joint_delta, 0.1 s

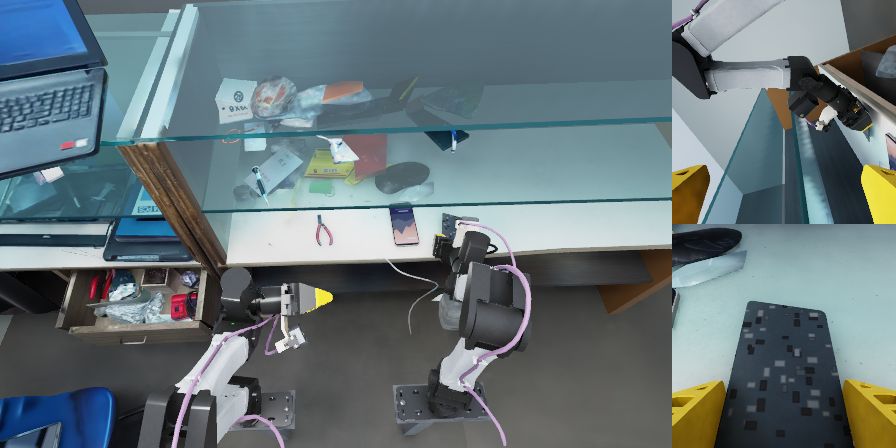R joints -17 98 30 38 -7 -4, 397 -324 28, 85 -15 -50, -17 -99 0, 71. L joints -8 61 16 42 82 114, 179 28 189, 0 -100 -1, 36 0 -93, 93. Camera -132 -1 956, 54 0 -84, -4 -100 -3

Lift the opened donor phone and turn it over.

R502499509532500504496 L500500500500500500501
